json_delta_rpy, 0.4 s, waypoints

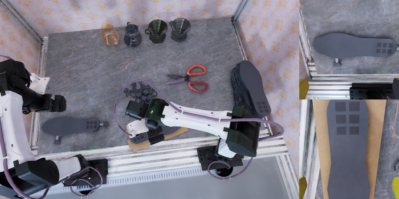R 137 -4 97, -3 10 -99, 97 24 -1, 92. L 238 376 222, 7 5 -100, -6 -100 -6, 92. Camera -4 3 878, 33 -2 -94, -11 -99 -2

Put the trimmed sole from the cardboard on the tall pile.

{"right": {"position": {"x": -0.7, "y": -6.0, "z": -10.0}, "rotation": {"roll": -4.4, "pitch": -1.1, "yaw": -0.5}, "grip": 1.00}, "left": {"position": {"x": 0.5, "y": 4.0, "z": 0.0}, "rotation": {"roll": -1.8, "pitch": 0.6, "yaw": 1.1}, "grip": 1.00}}
